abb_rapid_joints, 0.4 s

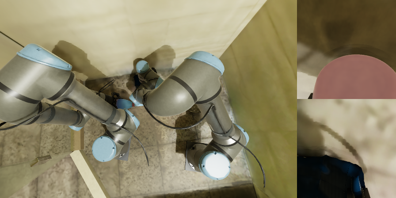R joints -37 -136 -106 -27 91 115, 464 146 39, 0 0 -100, -88 -47 0, 10. L joints -30 -122 -148 -31 73 -29, 279 305 53, 3 -54 -84, 100 6 0, 81. Camera 101 11 1059, 24 9 -97, 13 -99 -6
T_ROB_R: MoveAbsJ [-37.2,-136.1,-105.8,-26.6,90.8,114.5], vmax, fine, tool0;
T_ROB_R: g_MoveTo 10.1;
T_ROB_L: MoveAbsJ [-30.1,-122.0,-147.5,-30.8,72.6,-28.6], vmax, fine, tool0;
T_ROB_L: g_MoveTo 81.2;

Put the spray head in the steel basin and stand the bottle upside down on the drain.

T_ROB_R: MoveAbsJ [-39.5,-131.0,-118.2,-19.4,90.9,112.2], vmax, fine, tool0;
T_ROB_R: g_MoveTo 0.2;
T_ROB_L: MoveAbsJ [-30.6,-113.6,-147.5,-39.1,72.3,-29.1], vmax, fine, tool0;
T_ROB_L: g_MoveTo 41.8;
